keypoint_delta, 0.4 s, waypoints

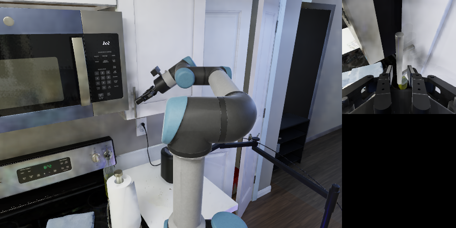R -146 310 1037, -81 59 6, 7 0 100, 27. Camera 889, 0 34 94, 100 0 0

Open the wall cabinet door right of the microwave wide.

R483502500500499504499499495
